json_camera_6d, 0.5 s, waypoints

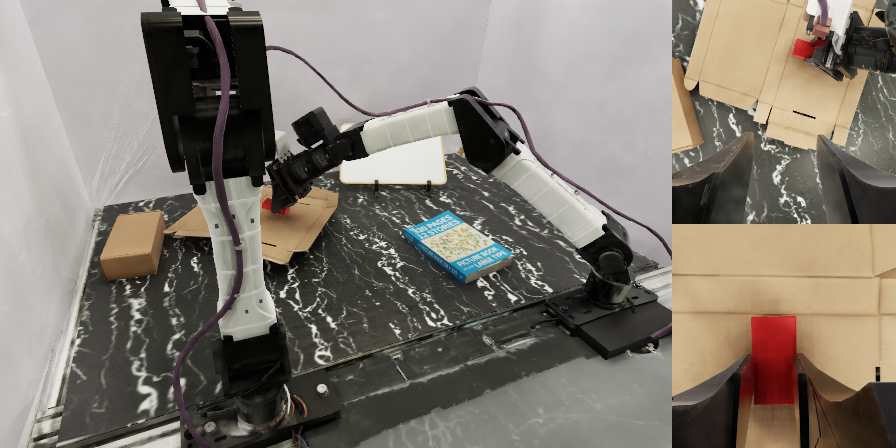R -136 -50 943, -79 36 50, 30 -48 83, 29. L -186 -210 711, 1 21 98, 100 -1 -1, 42. Camera 506, 0 -86 -51
{"right": {"position": [-0.136, -0.050, 0.943], "rotation": [-0.533, -0.803, -0.268, 0.301, -0.476, 0.826], "gripper": 0.029}, "left": {"position": [-0.186, -0.210, 0.711], "rotation": [-0.006, -0.977, 0.214, 1.000, -0.007, -0.005], "gripper": 0.042}}

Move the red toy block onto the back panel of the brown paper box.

{"right": {"position": [-0.139, -0.037, 0.952], "rotation": [-0.523, -0.806, -0.275, 0.302, -0.477, 0.825], "gripper": 0.017}, "left": {"position": [-0.186, -0.210, 0.711], "rotation": [-0.006, -0.977, 0.215, 1.000, -0.007, -0.005], "gripper": 0.042}}
